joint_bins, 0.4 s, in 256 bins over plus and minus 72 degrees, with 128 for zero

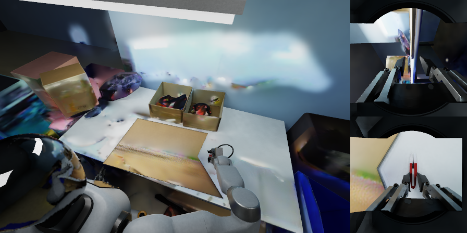R joints 15 33 -85 70 90 -19 -6, 620 -382 16, 52 18 -84, 33 -94 0, 20. L joints 106 -74 -19 -88 62 22 -53, 265 334 7, 95 33 -1, -1 0 -100, 42. Camera 11 -313 1091, 63 23 -74, 35 -94 0

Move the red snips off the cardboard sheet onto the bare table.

128 128 128 128 128 128 128 113 128 128 128 128 128 128 128 91
